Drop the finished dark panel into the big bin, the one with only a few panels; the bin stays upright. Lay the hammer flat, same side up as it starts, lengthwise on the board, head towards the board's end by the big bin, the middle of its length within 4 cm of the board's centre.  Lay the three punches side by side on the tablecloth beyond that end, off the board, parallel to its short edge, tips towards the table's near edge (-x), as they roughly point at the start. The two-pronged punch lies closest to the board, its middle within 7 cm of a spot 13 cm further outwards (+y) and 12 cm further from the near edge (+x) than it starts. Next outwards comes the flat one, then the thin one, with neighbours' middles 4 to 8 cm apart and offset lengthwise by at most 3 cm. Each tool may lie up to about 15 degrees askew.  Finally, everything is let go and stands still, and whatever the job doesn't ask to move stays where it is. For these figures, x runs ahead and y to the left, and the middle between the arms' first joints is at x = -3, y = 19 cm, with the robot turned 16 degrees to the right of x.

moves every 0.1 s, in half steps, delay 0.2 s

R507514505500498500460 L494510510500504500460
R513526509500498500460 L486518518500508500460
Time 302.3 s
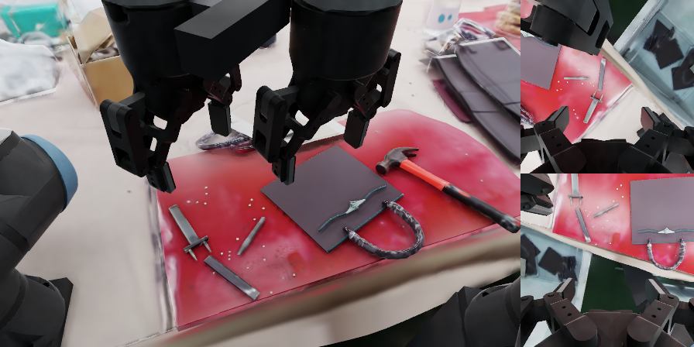C546 R514562311500600501584499555085 L482560311500600502448501415085

R530556521500494500460 L470540539500516500460
R545582529500492500490 L455560558500524500490
R563616543500488500464 L438586582498534501460
R578644551500484500479 L422604600498542501469
R588664557497482499493 L412618612498548501483
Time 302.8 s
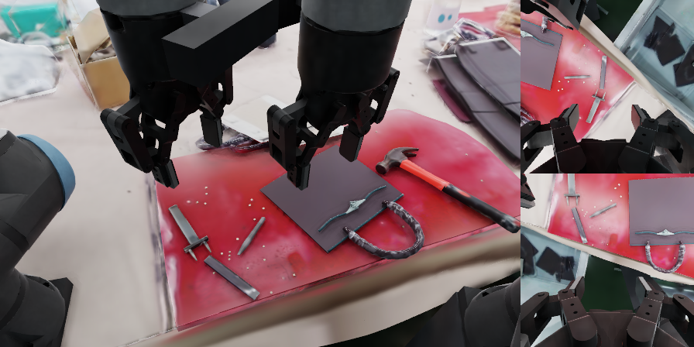C546 R517567313500600501583499556056 L480563315500600502443502418056

R594676561497480499500 L406626617498550501487
R597680562497480499500 L411618608498546501491
R599682561498480501500 L417608599498542501500
R591664554498482501500 L433586577498534501500
R581648547498484501500 L447566559499526503500
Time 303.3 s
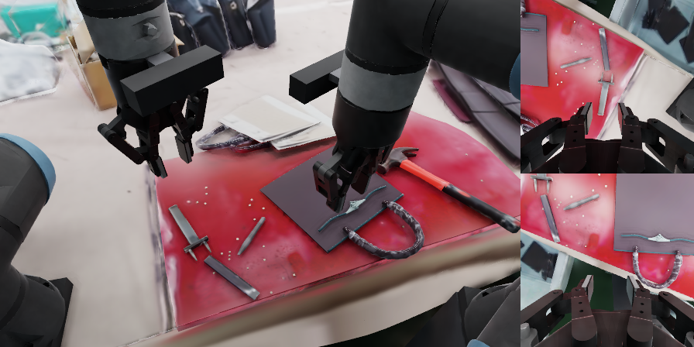C546 R529591322500600500577500564042 L468579331501600501425501434032

R564616535500488500500 L465544537499516503500
R548590525499490498500 L477528522499510503500
R532560515499494498500 L486518512
R521538507 L490512507
R512522503 L493510504
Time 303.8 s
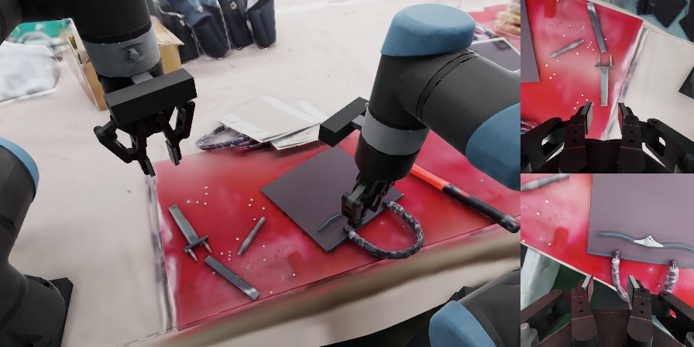C546 R540611330500600501572500570042 L462588339501600500417501444032

R508514498 L494508501
R505510497 L496508500
R503508496 L497506499
R503506496
R501504497
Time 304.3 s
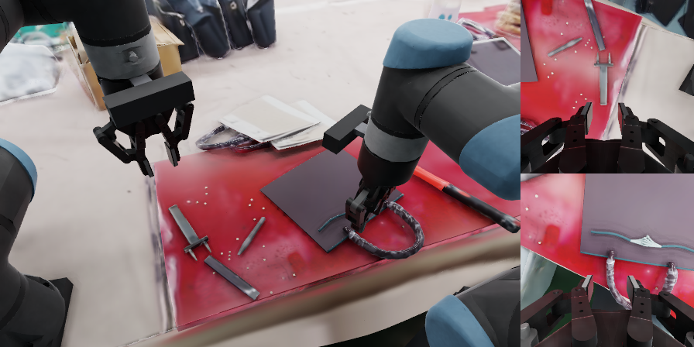C546 R542614331500600500571500571042 L461589340500600500417500445032

hold
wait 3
R500516500
R500534500
R500564500
R500590500
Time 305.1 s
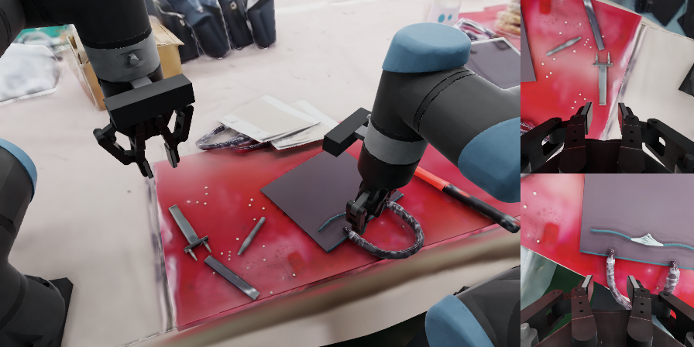C546 R542615330501600500571500571042 L461590340500600500417500445032

R500590500
R500584500
R499558498
R499536498
R499520498
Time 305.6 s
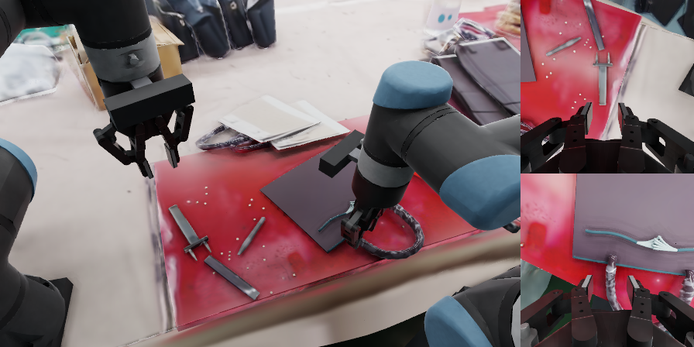C546 R542627330501600500571500570042 L461590340500600500417500445032

R499510498
R500504500
hold
hold
hold
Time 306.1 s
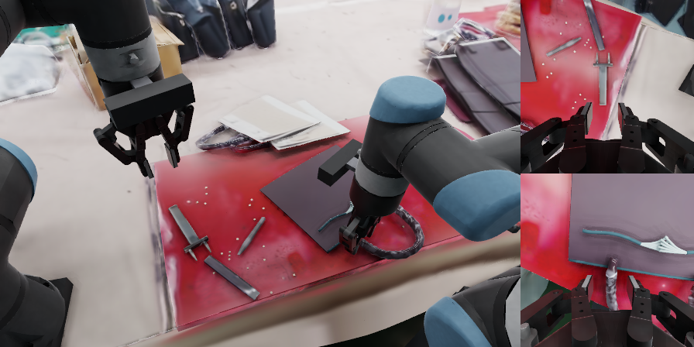C546 R542630330501600500571500570042 L461589340500600500417500445032

hold
R500498500500502500460
R500496500500502500460
R500496500501500502460
hold
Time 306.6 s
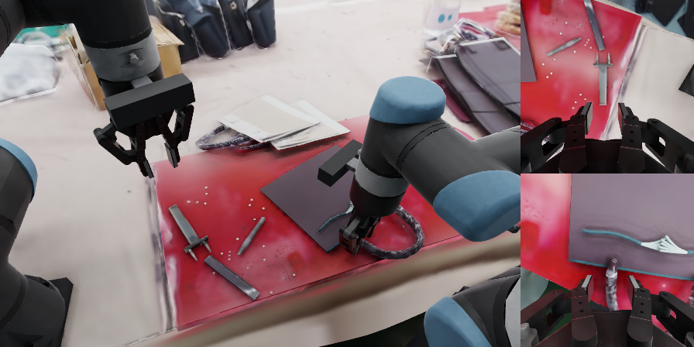C546 R542630330501600500571500570042 L461589340500600500417500445032

R498498501501500502465
R500500500500500500480
R500502500500500500488
R500502500500500500488
R500484500500500500488
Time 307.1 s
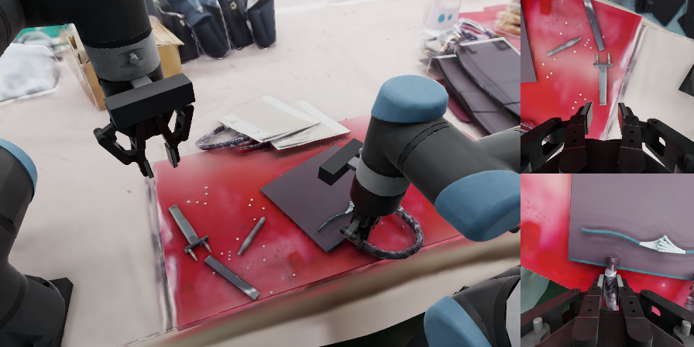C546 R542630330500600500571500570013 L461589340500600500417500445032

R500466500
R493428486500494500490
R485398474500490500490
R459402425500468500490
R433418381500450500490
R413444340500432500490
R398464314500422500490
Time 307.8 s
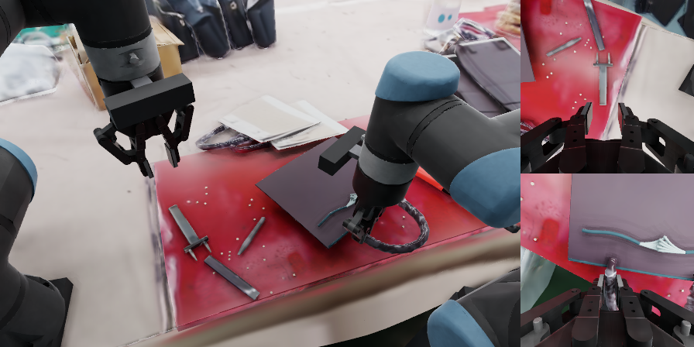C546 R540620326500600500567500574013 L461589340500600500417500445032

R393478299500416500490
R389484292500414500490
R388490290500412500490
R387492288500412500490
R386498286501412502490
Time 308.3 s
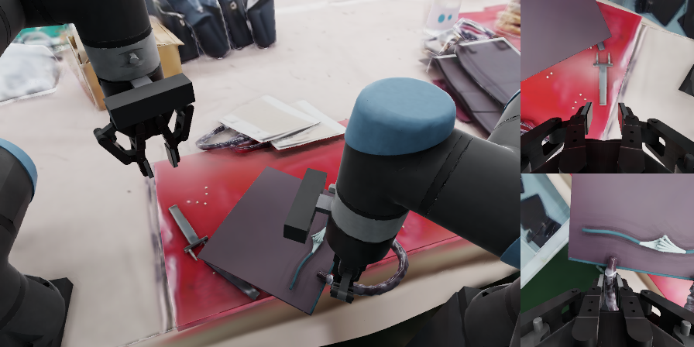C546 R525615300500600500534500594013 L461589340500600500417500445032

R386502284501412502490
R386514284501412502490
R386526284500412500490
R386542286500412500490
R390556289500414500490
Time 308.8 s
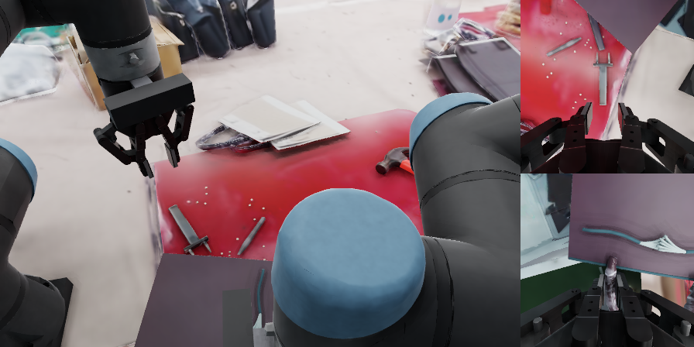C546 R508614269500600500488500599012 L461589340500600500417500445032

R392574292500416500490
R394588298500418500490
R397602303500420500490
R399610307500420500490
R409606324500428500490
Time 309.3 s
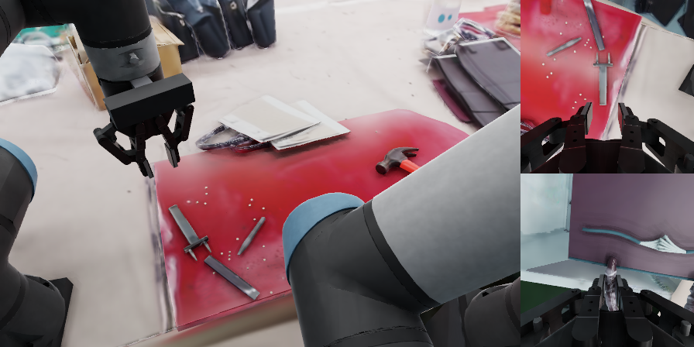C546 R491623238501600500447500585012 L461589340500600500417500445032

R418600342499434503490
R436580373499448503490
R452564401498460501490
R468542435500474500490
R482526460500484500490
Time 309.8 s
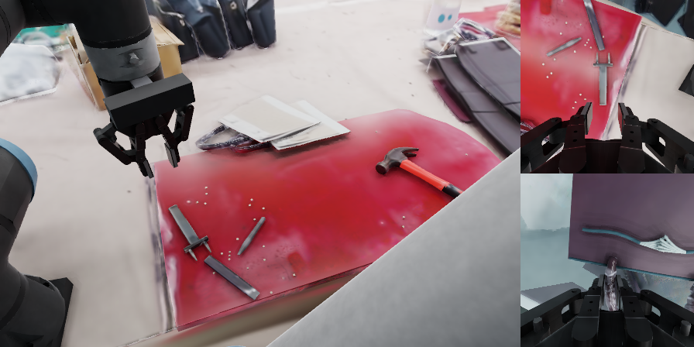C546 R478638214500600500420500561012 L461589340500600500417500445032

R490514476500492500490
R496508487
R497504490
R499502494
R499502494
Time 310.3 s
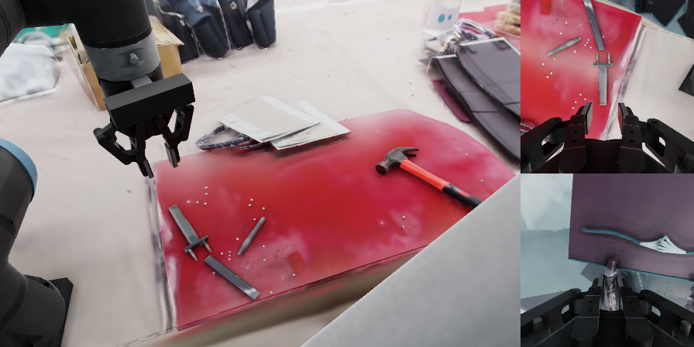C546 R475642208500600500416500554012 L461589340500600500417500445032

hold
hold
hold
hold
hold
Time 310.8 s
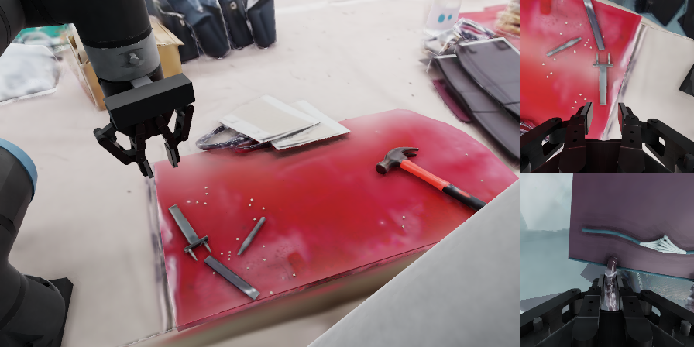C546 R475642207500600500415500553012 L461589340500600500417500445032

hold
R499498503500500500533
R499498503500500500533
R499498503500500500533
R501498502500500500533
R501498502500500500529
R501498502500500500514
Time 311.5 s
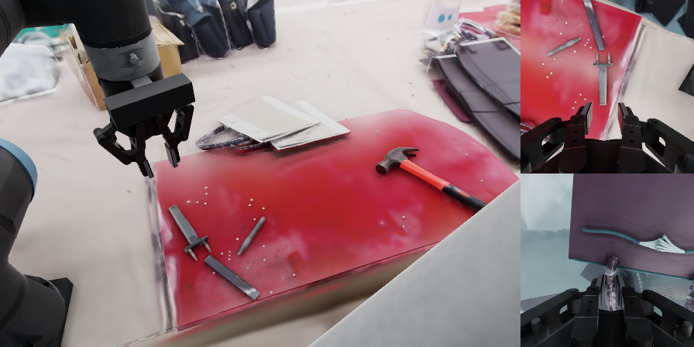C546 R475642207500600500415500553023 L461589340500600500417500445032

hold
hold
hold
hold
R507494514500504500500
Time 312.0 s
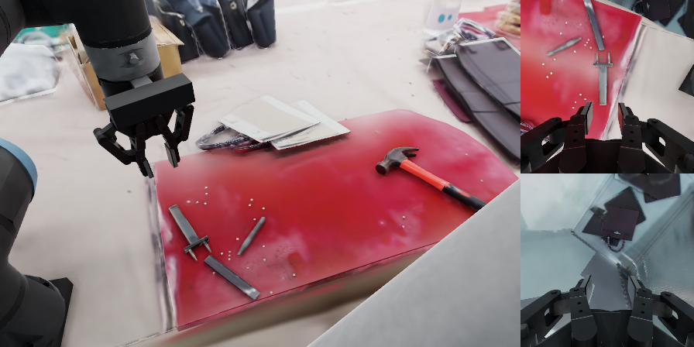C546 R475642207500600500415500553045 L461589340500600500417500445032

R516490528500508500500
R531480558500518500500
R546470584500526500500
R565458620500538500500
R580448646500546500500
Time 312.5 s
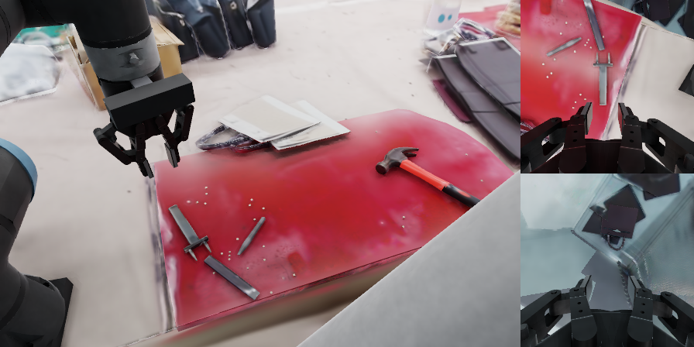C546 R477641210500600500417500556045 L461589340500600500417500445032

R592442664500552500500
R600438676500556500500
R602436682501558502500
R606436684500558500500
R607436686500560500500
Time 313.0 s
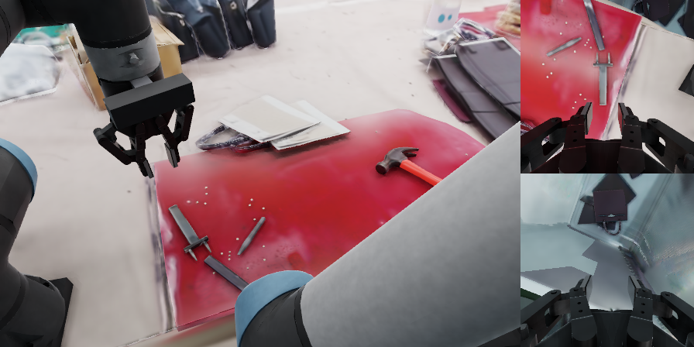C546 R489632232500600500432500573045 L461589340500600500417500445032

R608436688500560500500
R608436688500560500500
R609438687500560500500
R611440686500560500500
R613444685500560500500
